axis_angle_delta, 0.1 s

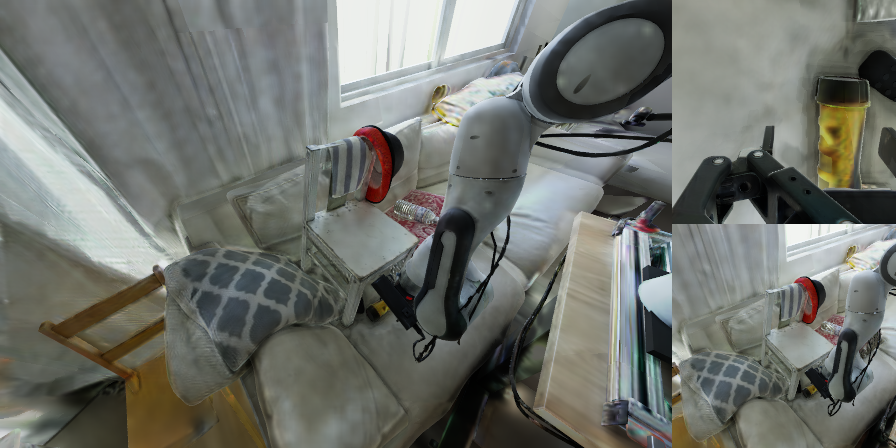R 453 176 86, 23 14 -96, 95 -26 19, 76. Camera 323 516 790, 52 -51 -68, -74 -67 -6

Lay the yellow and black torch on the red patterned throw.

position: 1.4 -0.5 -1.9; rotation: 0.35 -0.79 0.49 2.7; gripper: 7.6
